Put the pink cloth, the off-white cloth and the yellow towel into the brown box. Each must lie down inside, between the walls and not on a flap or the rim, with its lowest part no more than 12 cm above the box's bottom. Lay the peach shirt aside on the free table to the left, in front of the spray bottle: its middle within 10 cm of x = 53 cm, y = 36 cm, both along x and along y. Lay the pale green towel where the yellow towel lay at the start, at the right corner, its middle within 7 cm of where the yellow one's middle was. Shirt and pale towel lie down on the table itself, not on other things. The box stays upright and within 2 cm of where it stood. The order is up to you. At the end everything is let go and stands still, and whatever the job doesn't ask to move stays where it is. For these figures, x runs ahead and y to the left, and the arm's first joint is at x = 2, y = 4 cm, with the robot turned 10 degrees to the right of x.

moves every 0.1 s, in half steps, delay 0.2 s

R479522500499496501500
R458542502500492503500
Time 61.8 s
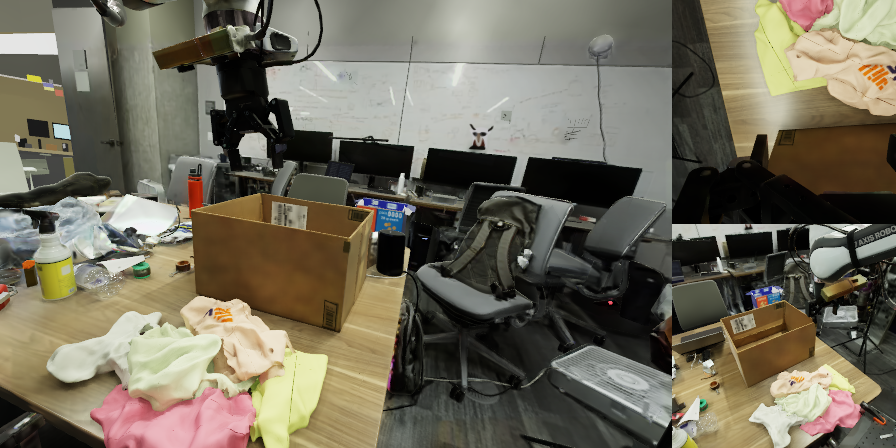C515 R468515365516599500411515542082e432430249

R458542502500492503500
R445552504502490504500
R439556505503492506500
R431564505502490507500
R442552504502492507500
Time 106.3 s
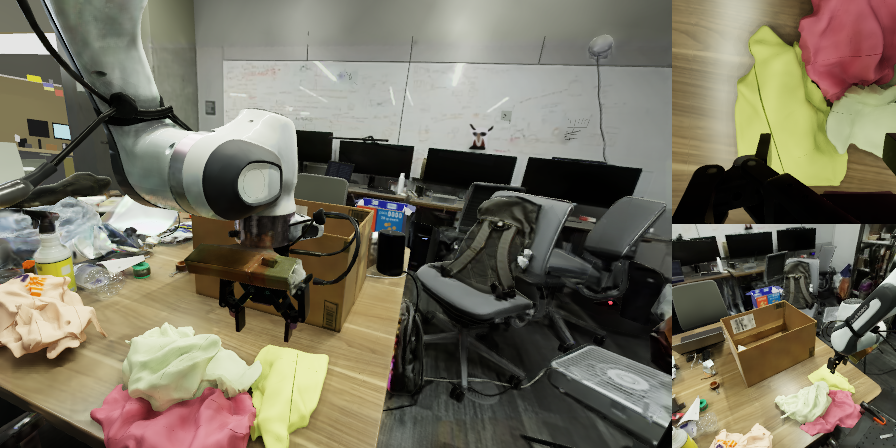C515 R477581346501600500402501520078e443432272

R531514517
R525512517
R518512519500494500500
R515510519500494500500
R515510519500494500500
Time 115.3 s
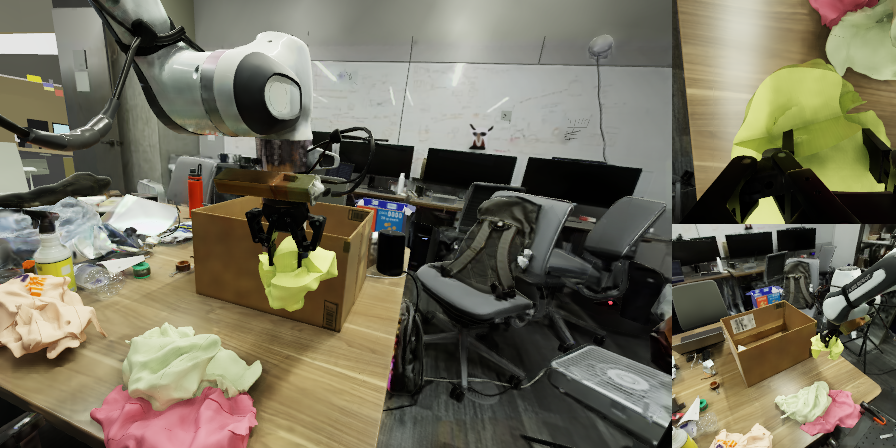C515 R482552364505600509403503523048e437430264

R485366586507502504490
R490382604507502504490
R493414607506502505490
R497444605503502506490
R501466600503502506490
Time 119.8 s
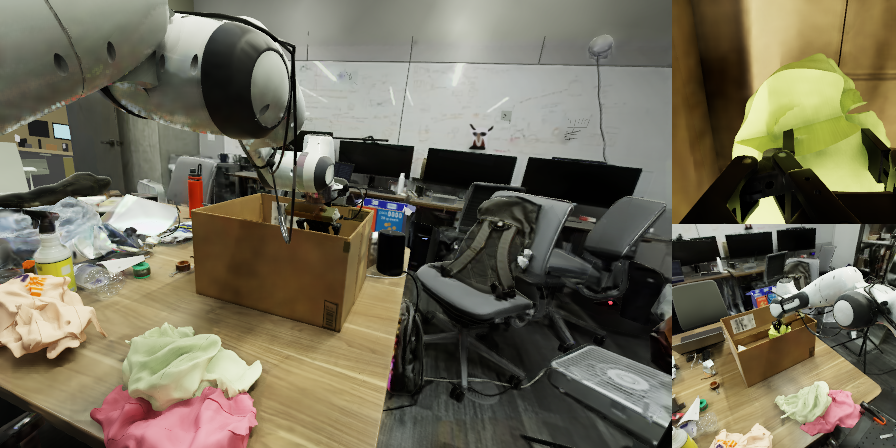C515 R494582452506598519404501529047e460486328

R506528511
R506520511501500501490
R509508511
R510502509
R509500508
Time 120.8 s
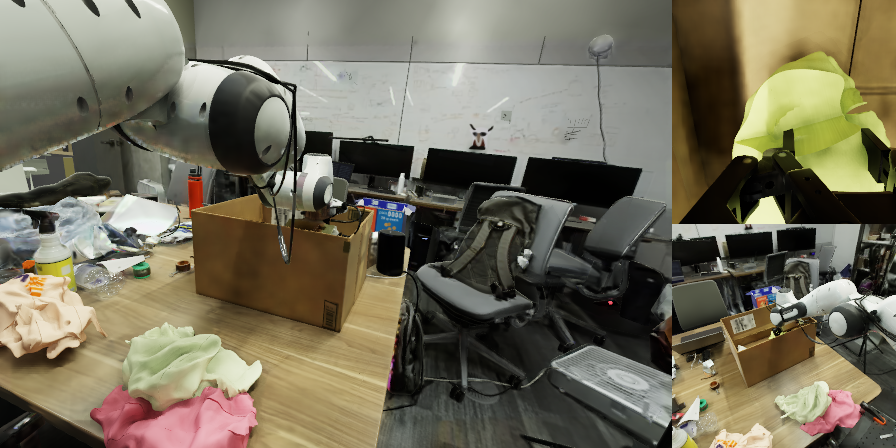C515 R493593453507598518404501529047e460495331

R510510498497500503536
R508510497497500503536
R507510493496500502536
R507506493497500503529
R507494498499500501520
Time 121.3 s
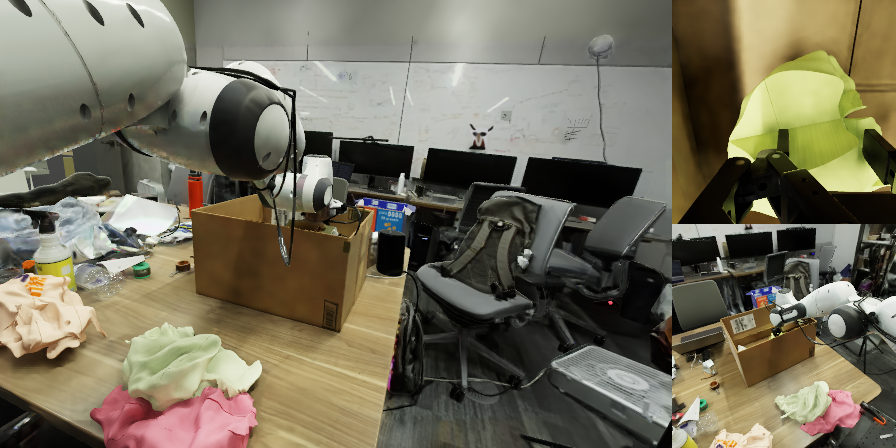C515 R494595454507598519404501529058e460496331

R506486500499498501512
R503486500
R501490499
R499496499
R497502497
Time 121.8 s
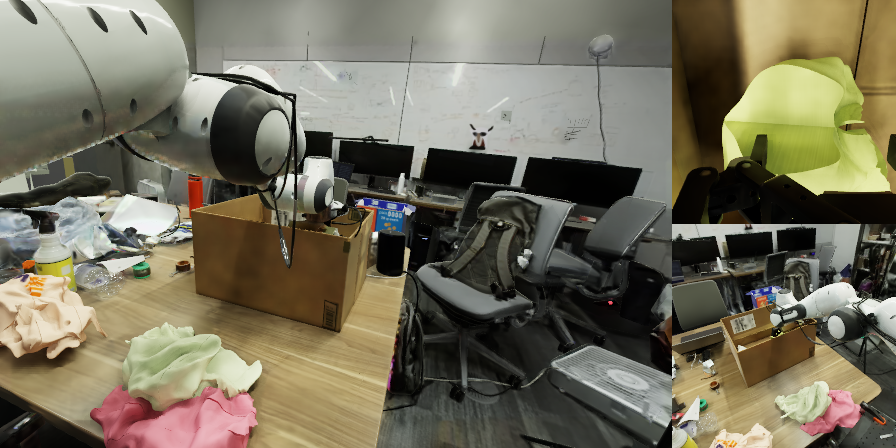C515 R495595454507598518404501529083e460498331

R497502497
R497502497
R497502497
R496502499
R496502499
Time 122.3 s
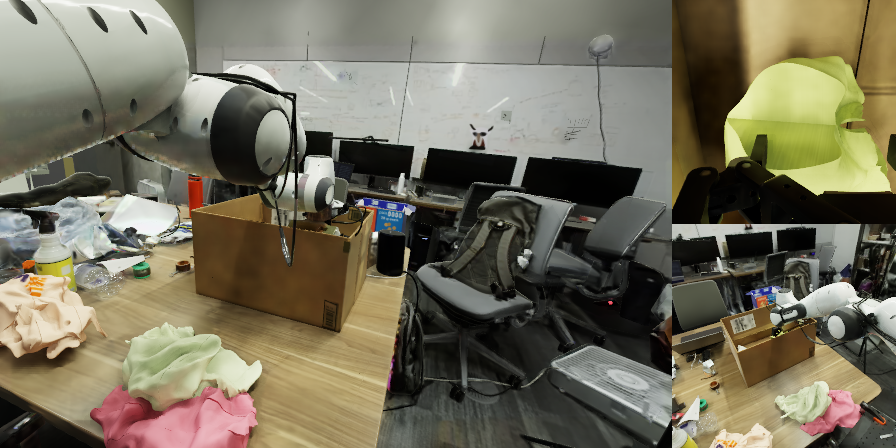C515 R495594454507598517404502528083e460498331

R496502499
R496500499
hold
hold
hold
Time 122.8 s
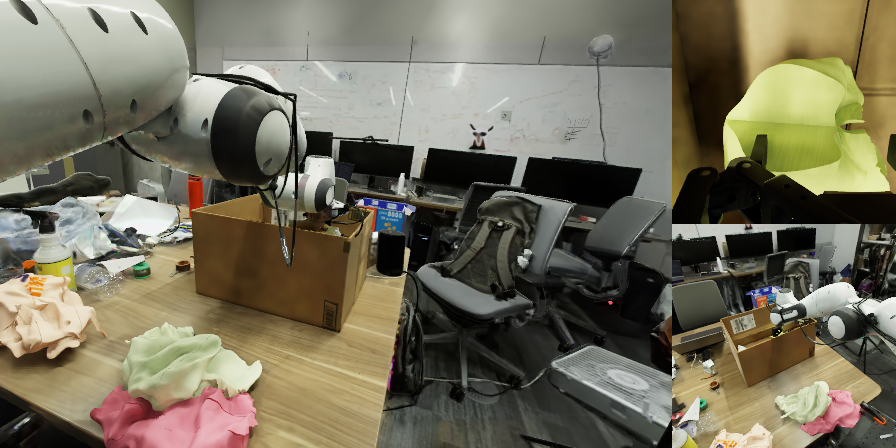C515 R495594454506598517404501528083e460497331

R498468496
R498438496503500500500
R497390492
R496352486504500498500
R493330475
R490322464500500500500
R480328447497496500500
R471338434497492500500
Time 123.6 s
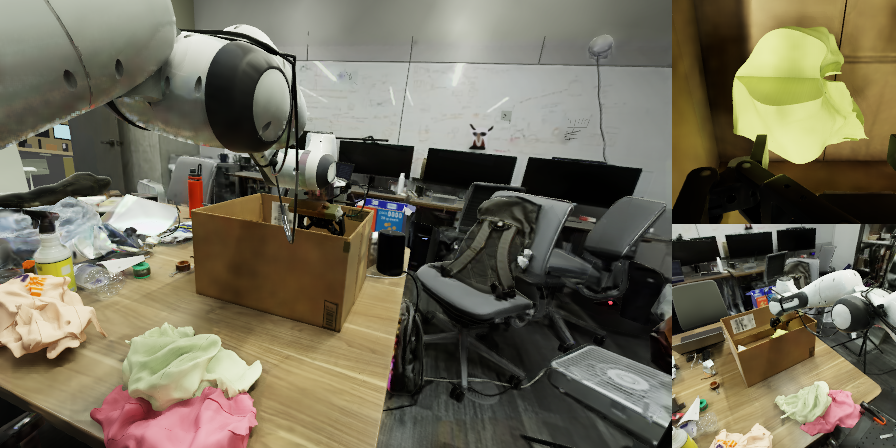C515 R495575456507597522404500528083e460486328

R454358410494482500494
R440376390494476500494
R436410380492472500490
R435438375490472499495
R438460377490474499500
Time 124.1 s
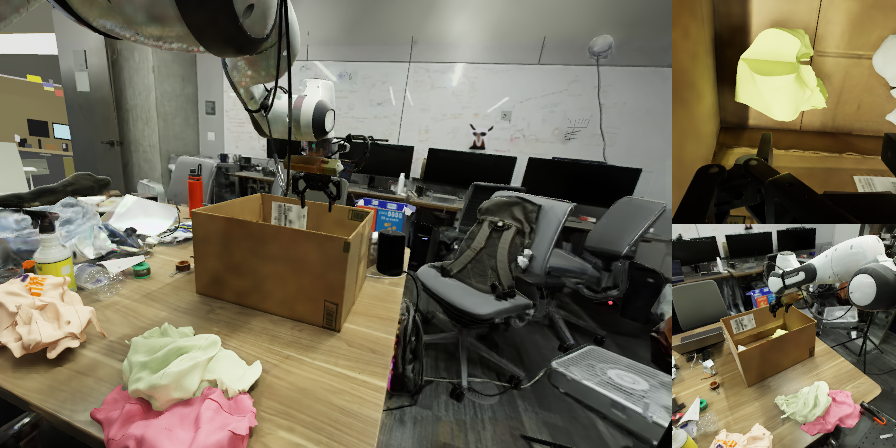C515 R489547448504597523402500519076e457466318

R454476399493480499500
R457486405493480499494
R455490406494478497494
R452492403494474497500
R462490420497480497500
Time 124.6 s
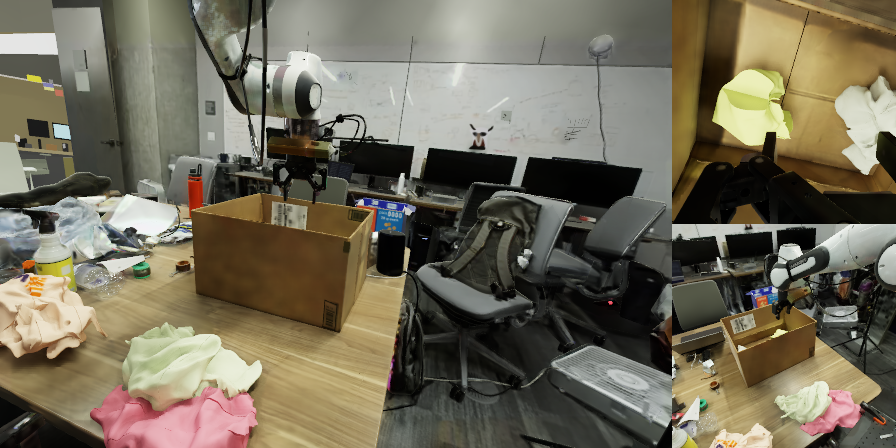C515 R478540432500598518400499503068e453451306

R460488419497480497495
R459488417499478499495
R453490412497476497500
R465490425500480497500
R465492423501480496495
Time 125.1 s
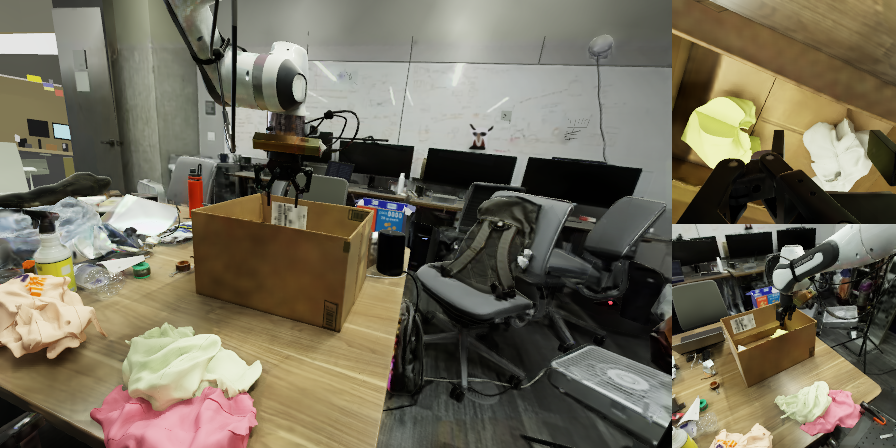C515 R468541419497599512401499487060e450443297

R463494421501478496495
R459498414498476496500
R468496428501482496500
R468502428501480496500
R468510425501478496500
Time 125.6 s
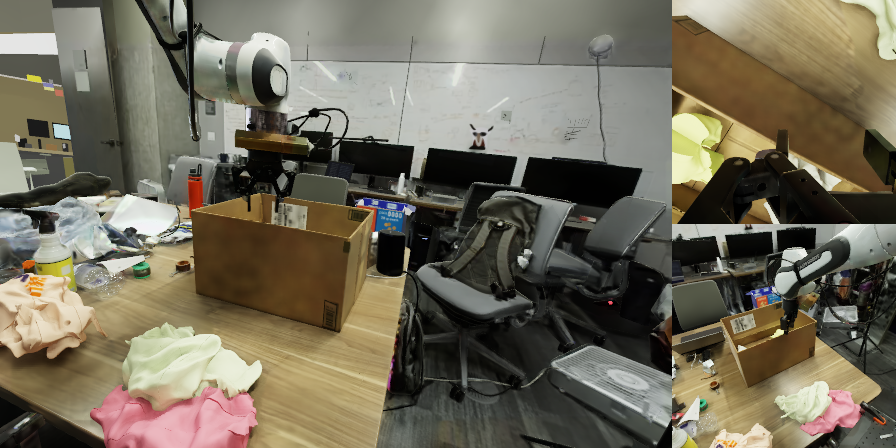C515 R459542405496600508404498471055e445438288

R465518420501474496500
R473512435503480494500
R474520436503480494495
R474526436504478496495
R471536431504476496500
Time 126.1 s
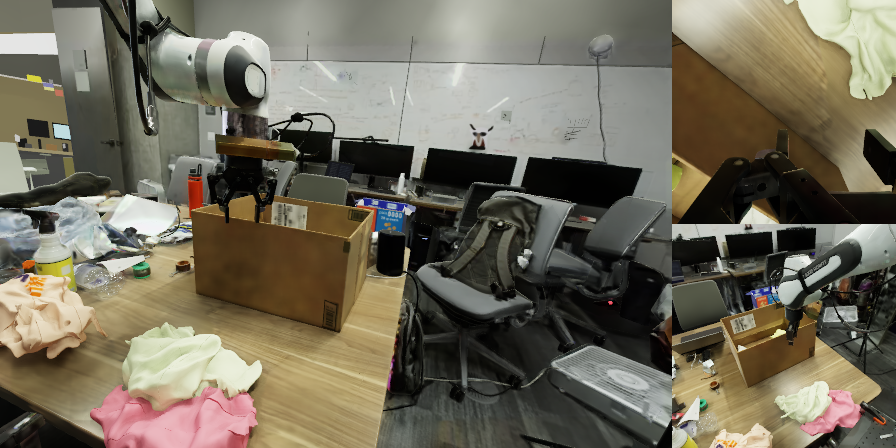C515 R451546393496600503410498457055e440434281

R476528443504482496500
R477534445504482496500
R477538447504480496500
R474548445504476496500
R481538456506482497500
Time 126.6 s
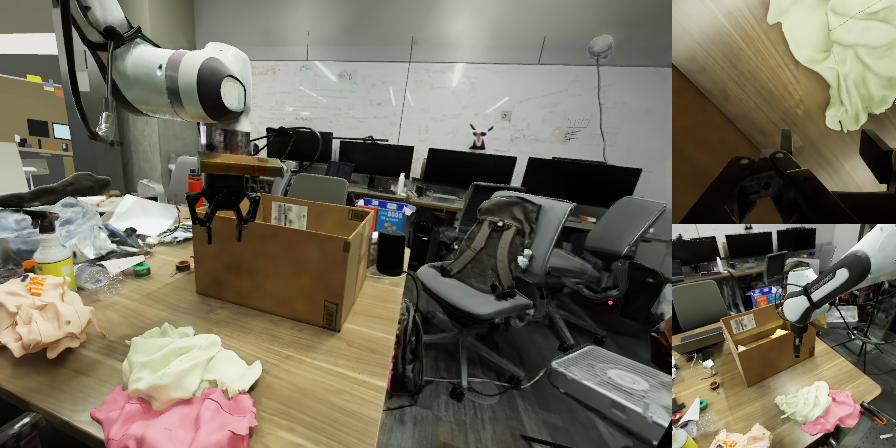C515 R446554381496600501417497444050e437433276

R481542456507482495500
R479544454507480495500
R478548450507478495500
R481538459506482497500
R484532464505484494500
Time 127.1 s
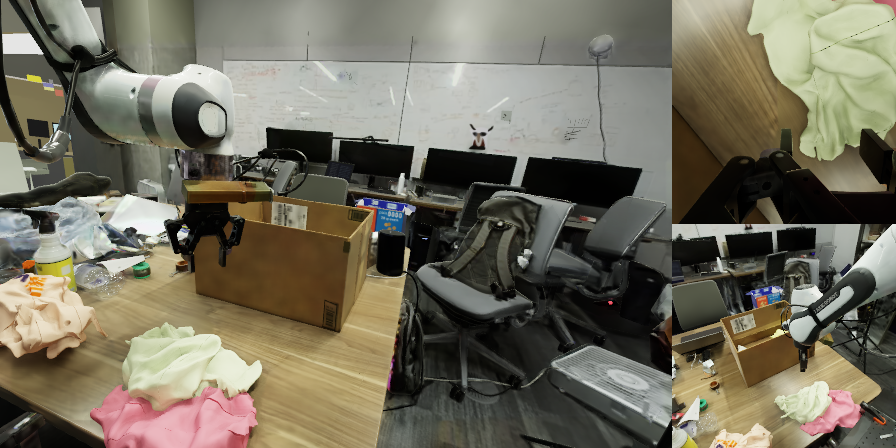C515 R441565371497600499426497433050e436432275

R489526471507486495500
R490522478507486495500
R495518482507488495500
R495514488507490495500
R498510493507492495500
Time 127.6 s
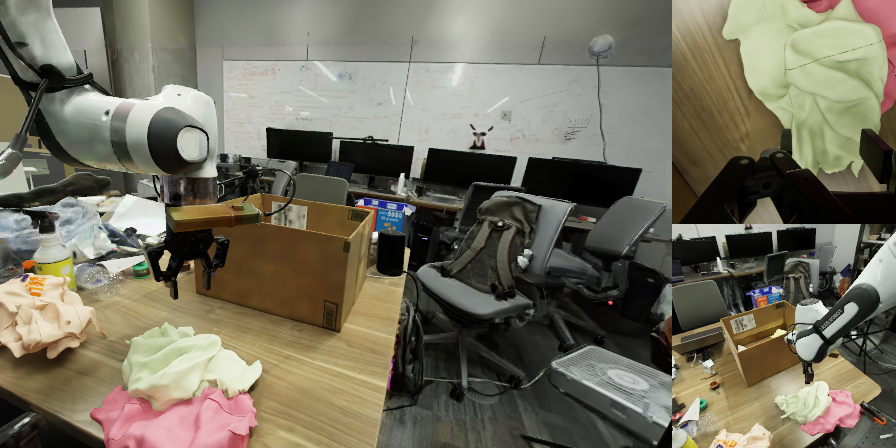C515 R437574363497600498433497426050e435432275

R497506497505492494500
R499506499505492494500
R499506501505492494500
R499508501507494495500
R499506504507494495500
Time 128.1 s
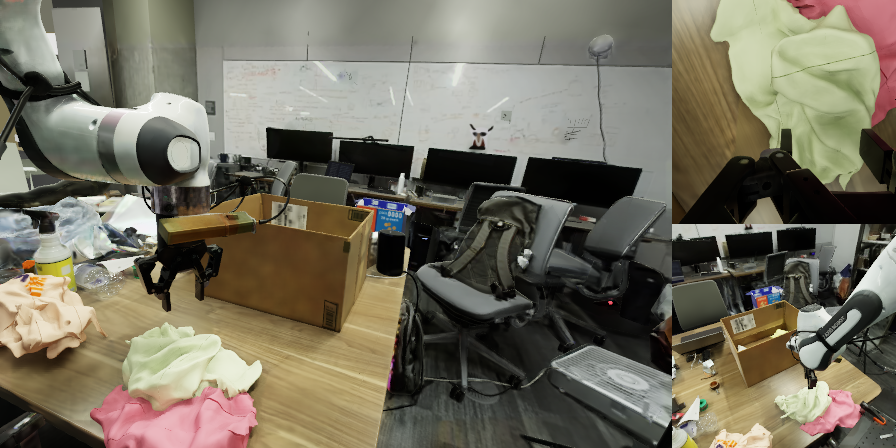C515 R436577359498600497437497423050e435432275

R500502508507496495500
R501498511506496497500
R502496513506498497500
R504496514506498497500
R504496514506498497500
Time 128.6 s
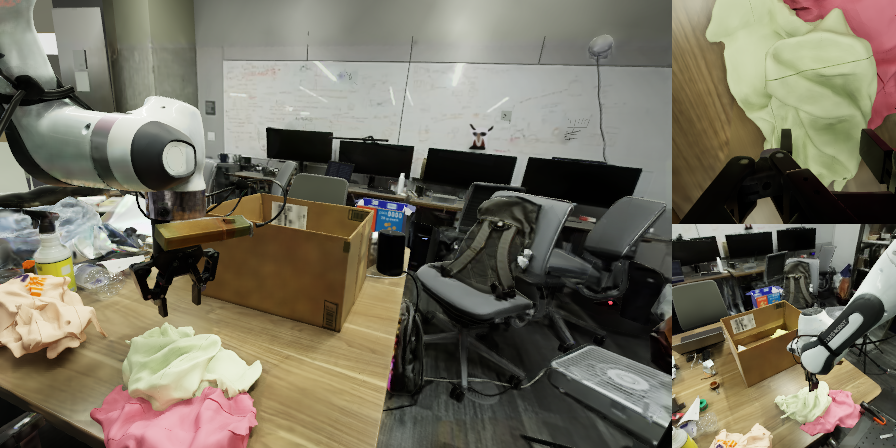C515 R435578358499600498438497421050e435432275

R502496513
R502498507
R502498504
hold
hold
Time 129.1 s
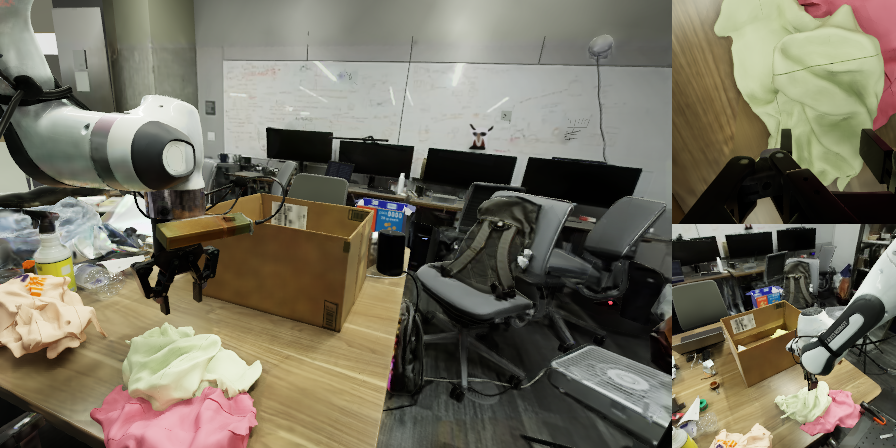C515 R435578359500600500440500420050e435432275

hold
hold
hold
hold
R500530500
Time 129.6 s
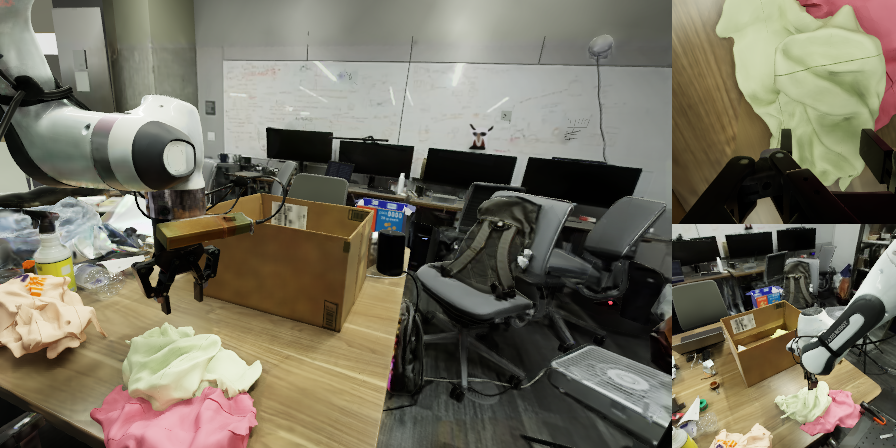C515 R435578360500600500439500420050e435432275

R500560500
R499576499
R496596499
R494604500
R494604503
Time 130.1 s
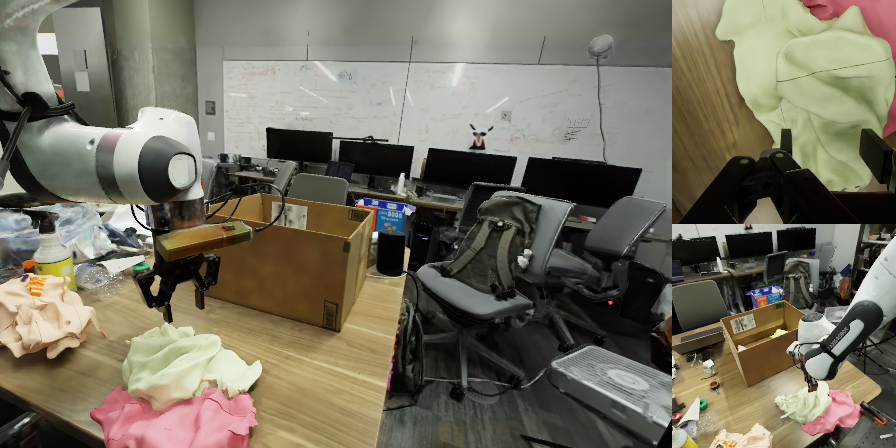C515 R436583359502600501439502420050e437434280

R495586506
R495574512
R497562516
R498556517
R498550514
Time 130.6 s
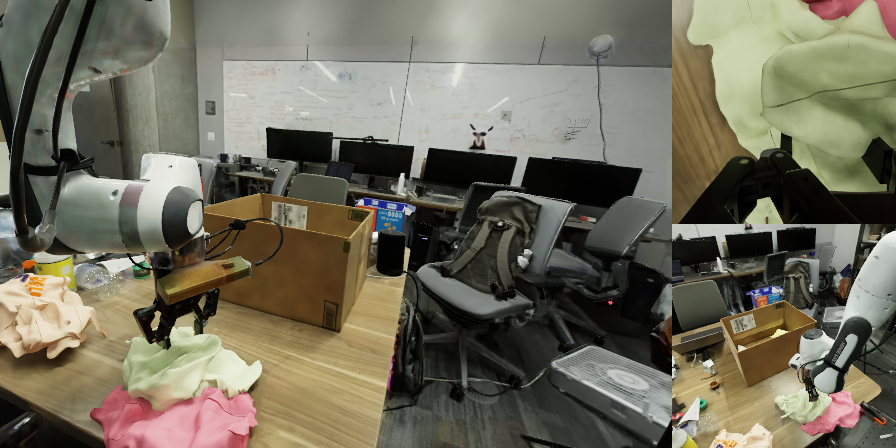C515 R436599358501600500439501420050e443440294

R498544514
R499534513
R499528513
R499526513
R501526511
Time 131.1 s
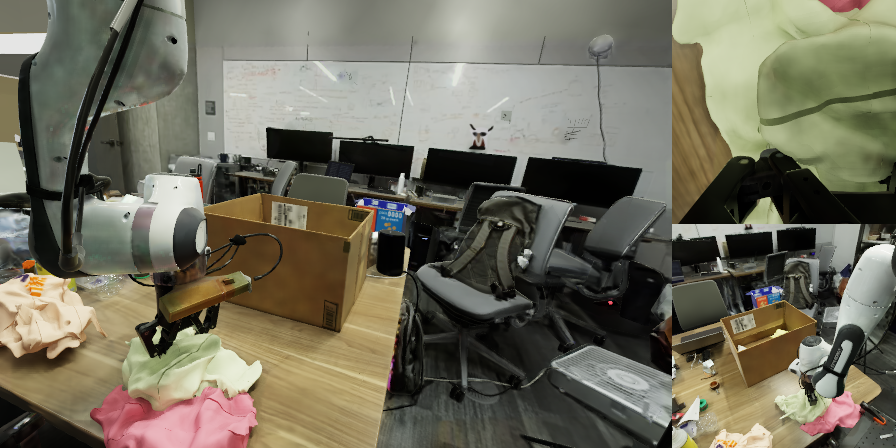C515 R435606358500600500439500421050e444444301

R501524511
R501524511
R501522511
R501518511
R501514511
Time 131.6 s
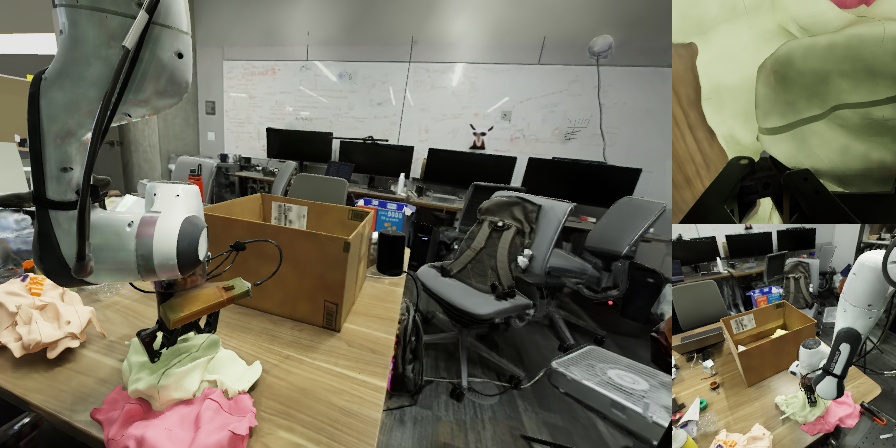C515 R435609358500600500439500421050e444446303

R502510510
R502508510
R500506508500502500460
R500506506500502500460
R500504503500502500460
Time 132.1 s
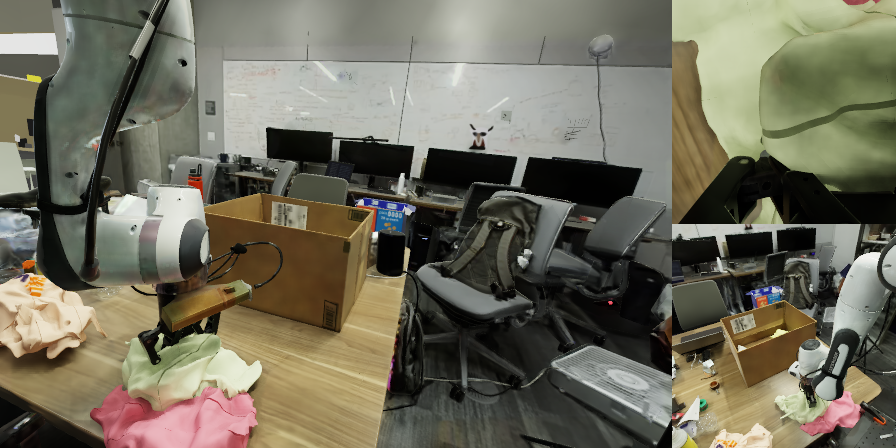C515 R435610359500600500439500421049e444448305

R500502500500500500461
R500502500500500500469
R500502500500500500470
R500502500500500500470
R500500500500500500470
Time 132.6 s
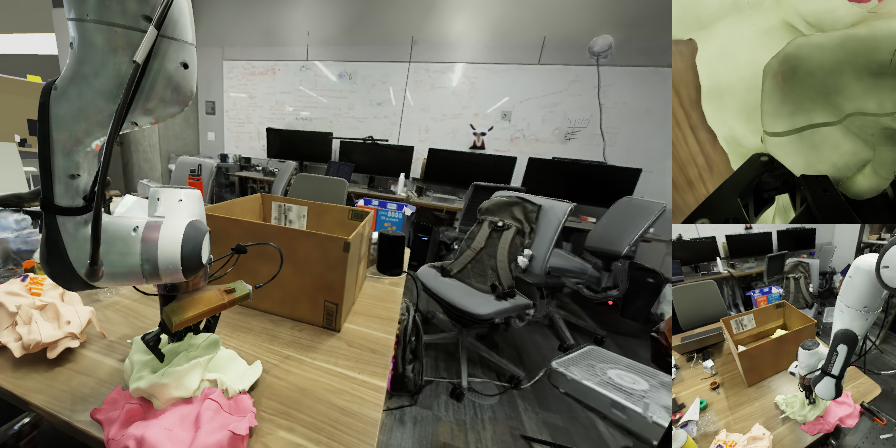C515 R435611360500600500439500421030e444448305

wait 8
R500476500
R500452500
R500410500
R503370494
R508334488
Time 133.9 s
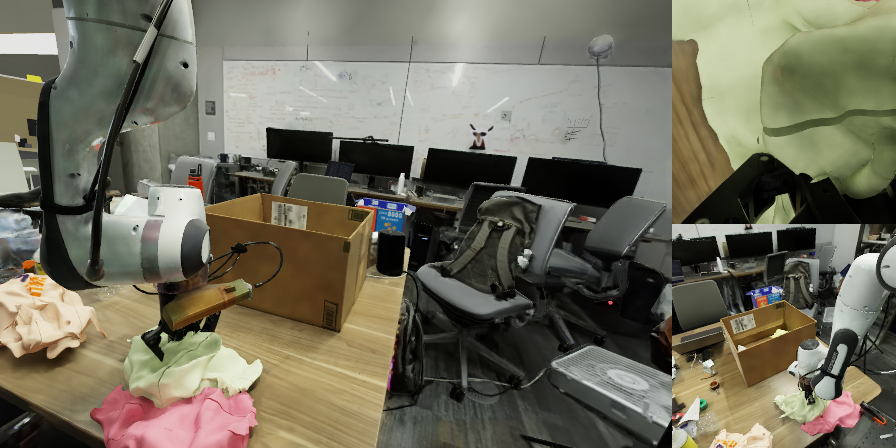C515 R435609361500600501438500421030e444447304

R513362477
R517356464498496496490
R533360446497496497490
R549352439
R572372433497498497490
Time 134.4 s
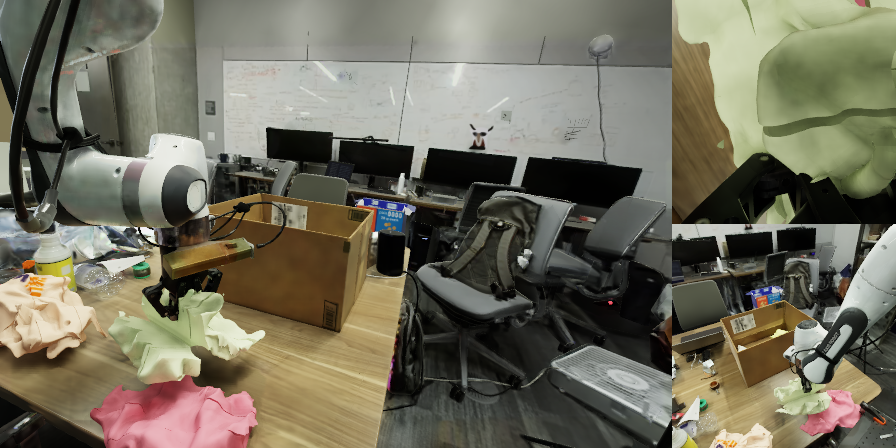C515 R435589365499600502437501423030e441437288

R583398426
R585426420
R563456430
R563472433497498500490
R566482433499500501490
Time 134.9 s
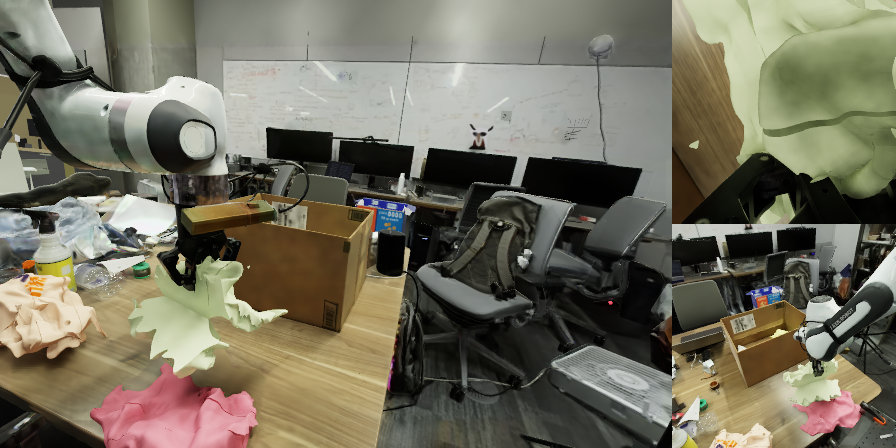C515 R447571359501600501436501423030e434431269

R576486431
R561486439
R562490440497500503490
R563494441
R573498437
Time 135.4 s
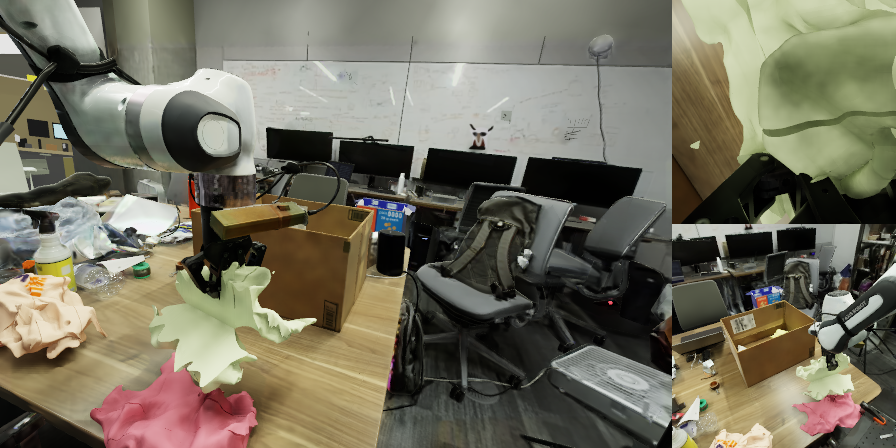C515 R461570352501600501434501424030e434430264

R558496445499498501490
R552518448
R547538454
R550558453500496500490
R539550463
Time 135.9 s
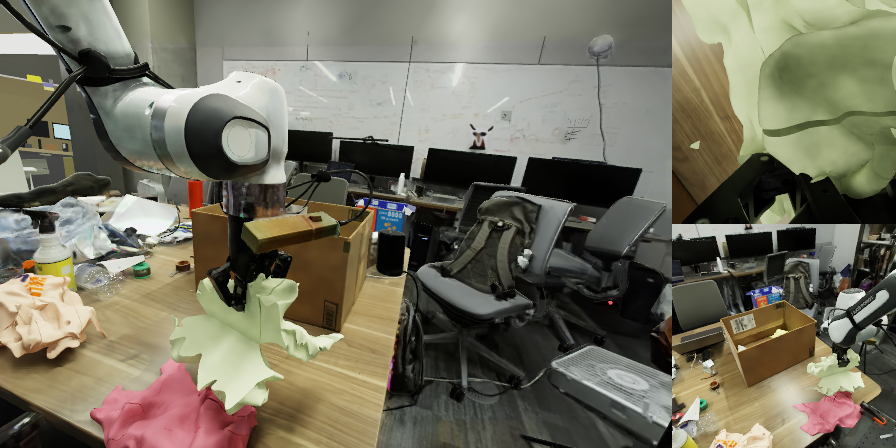C515 R472571345500600500432500426030e436430264

R527564473
R516574485
R511588491
R508572491
R516568509
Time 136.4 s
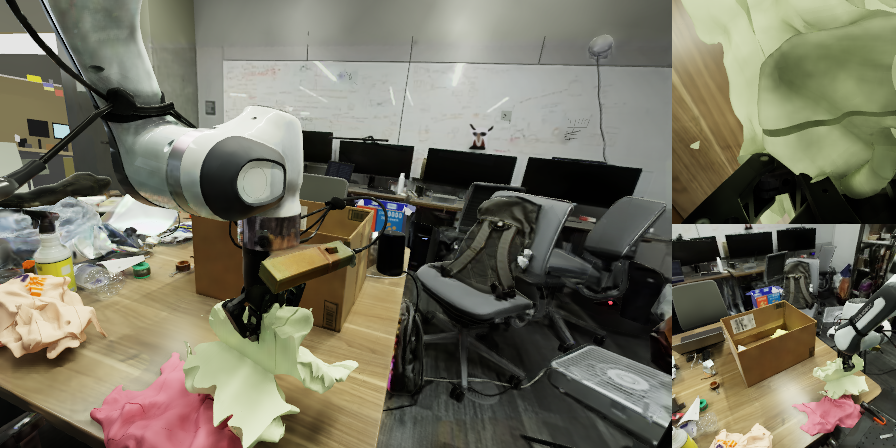C515 R479582342500600501433501426030e443432271

R527560533
R537558549
R529552540
R524558530
R518552527
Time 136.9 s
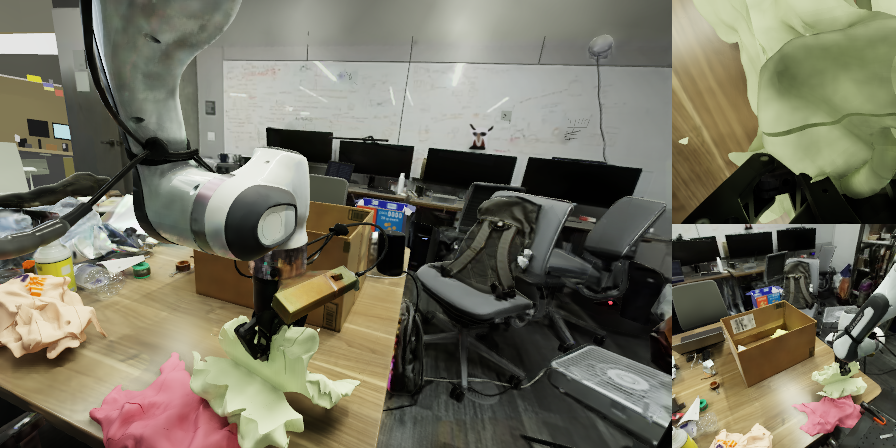C515 R482593346501600501434501425030e452437283

R514544523
R511538518
R508536510
R504530504
R503528500
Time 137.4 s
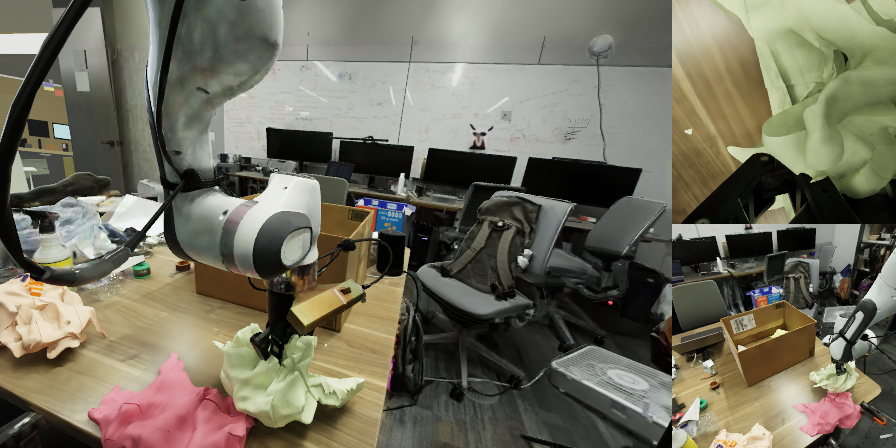C515 R486601351500600501434501425030e458443291

R501530499
R500534500
R499538501
R497540500
R494542500
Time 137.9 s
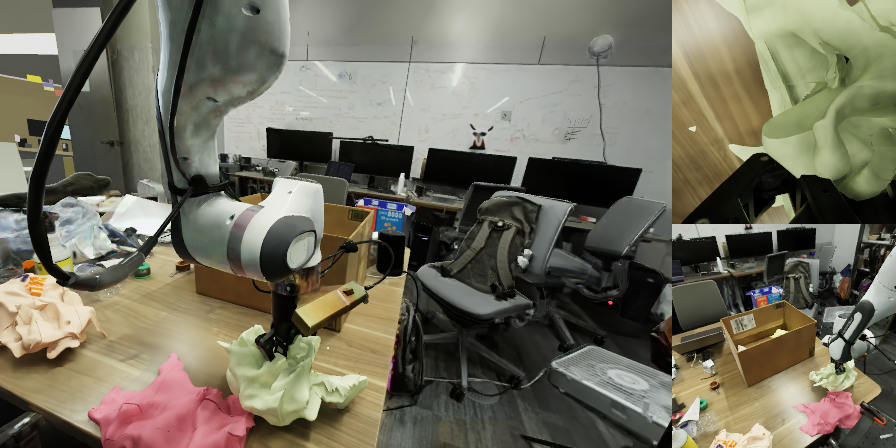C515 R487602353501600501434502425030e460444293

R493542499497502503524
R493542499497502503524
R493542499497502503524
R493538496497500503517
R494530489496500502509
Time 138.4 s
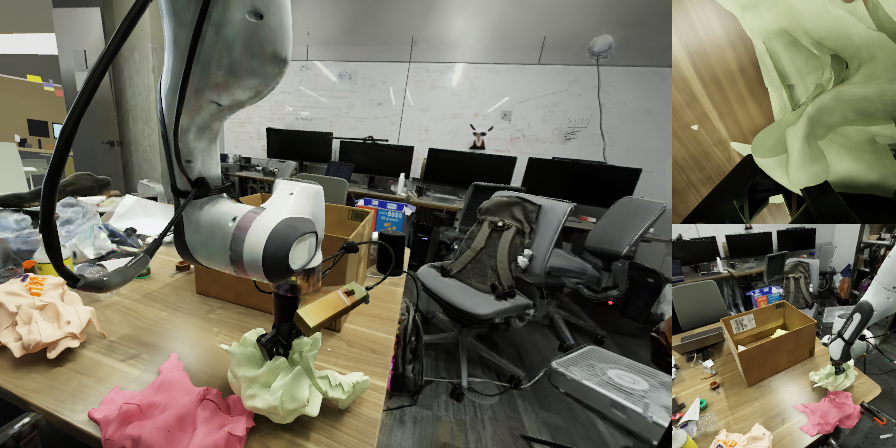C515 R488603354501600502434502425041e460445294

R492522485
R490518481
R492516479
R492516479
R492516479
